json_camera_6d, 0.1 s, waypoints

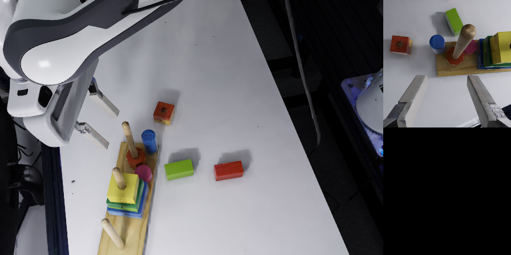R -169 0 791, 40 51 76, -18 86 -48, 60. Camera 815, 0 -49 -87
{"arm": {"position": [-0.169, 0.000, 0.791], "rotation": [0.899, -0.058, -0.434, -0.177, 0.858, -0.482], "gripper": 0.060}}

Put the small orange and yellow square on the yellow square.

{"arm": {"position": [-0.146, -0.044, 0.831], "rotation": [0.904, -0.047, -0.424, -0.180, 0.859, -0.480], "gripper": 0.060}}
